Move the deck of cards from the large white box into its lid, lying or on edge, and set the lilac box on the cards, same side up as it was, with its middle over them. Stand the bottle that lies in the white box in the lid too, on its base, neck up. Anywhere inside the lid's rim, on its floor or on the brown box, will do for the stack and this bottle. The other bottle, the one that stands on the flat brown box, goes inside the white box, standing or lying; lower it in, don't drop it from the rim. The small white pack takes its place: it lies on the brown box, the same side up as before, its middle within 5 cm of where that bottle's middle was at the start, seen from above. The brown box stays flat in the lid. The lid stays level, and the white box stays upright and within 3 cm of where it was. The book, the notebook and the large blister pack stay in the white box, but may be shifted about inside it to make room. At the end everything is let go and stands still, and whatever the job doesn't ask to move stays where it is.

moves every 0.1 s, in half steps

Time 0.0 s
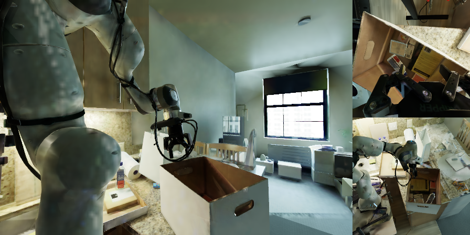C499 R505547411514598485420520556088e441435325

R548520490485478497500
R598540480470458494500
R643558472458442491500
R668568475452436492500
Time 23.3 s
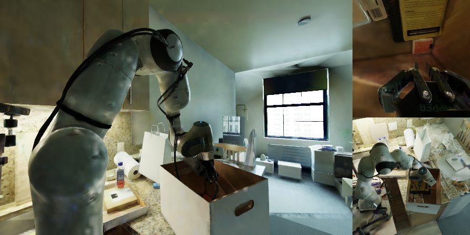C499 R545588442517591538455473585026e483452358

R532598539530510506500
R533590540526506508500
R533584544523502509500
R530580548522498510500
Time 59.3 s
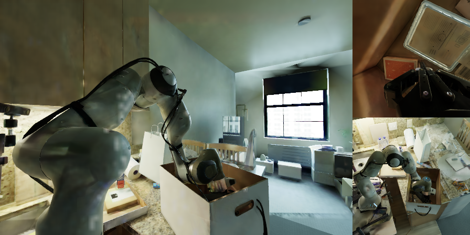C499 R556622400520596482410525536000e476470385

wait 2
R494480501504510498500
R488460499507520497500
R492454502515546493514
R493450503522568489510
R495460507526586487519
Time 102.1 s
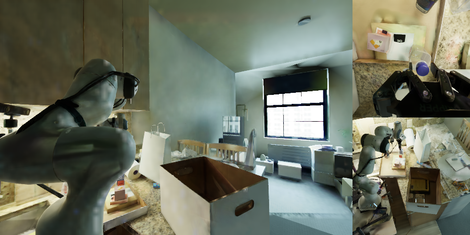C499 R404579491500600500441500581050e435464387

R500496500500500500460
R500496500500500500460
R500498500500500500460
R500498500500500500468
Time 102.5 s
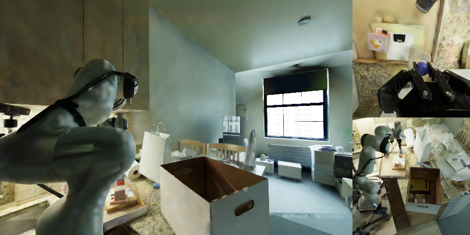C499 R404578491500600501441500581030e435464386

R500500500500500500470
R500500500500500500470
R500500500500500500470
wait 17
R500466500
R501432498
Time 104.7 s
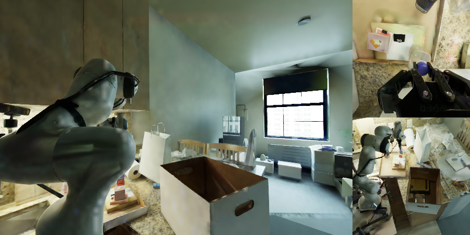C499 R404577492500600501441499581030e435463386

R505396496
R508374491
R516348484
R523332477
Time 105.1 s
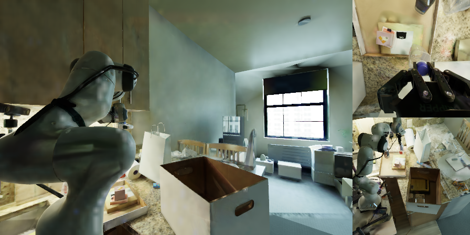C499 R406558492502600502441500581030e436457380

R530322474
R531320473495498507490
R533322474494496508490
R531326473494494508490
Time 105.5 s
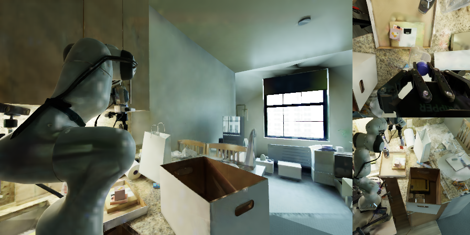C499 R413530488505600502443501582030e438449371

R552348460495494511490
R574370449495494511490
R608416431494492513490
R632454418494492513490
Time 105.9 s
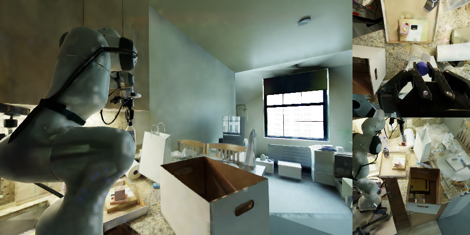C499 R427509482505600502443501582030e442444362

R645488406496492512490
R647508395496492512490
R644514393499492512490
R640512395500494510490
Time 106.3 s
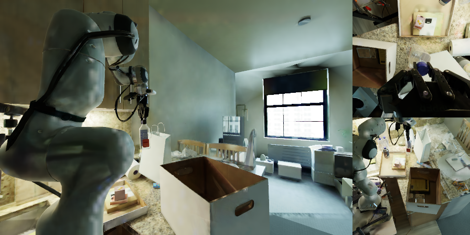C499 R453507469505600499443503582030e446439350

R639510397502494511490
R637508400502492511490
R636508404504492512490
R636508409505492511490
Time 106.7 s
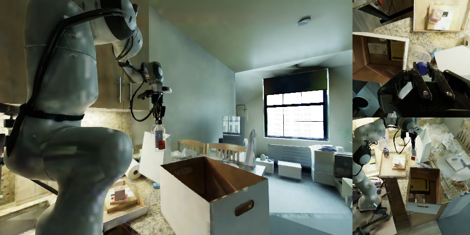C499 R478508454505600498444504582030e449436338

R636508412505492511490
R635508413506492509490
R637510417506492509490
R639512418507492507490
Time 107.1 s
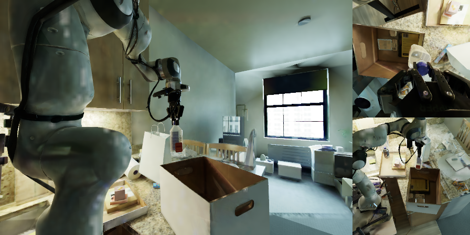C499 R503508439503600498444503582030e450435332

R639528421505492506490
R640542424505492506490
R635566428505492503490
R630584434505492503490
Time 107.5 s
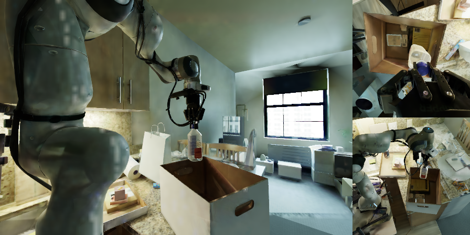C499 R525514425501600499444501583030e453435330

R628604440503492502490
R628616445502492504490
R628620447502492504490
R629622450502494504490
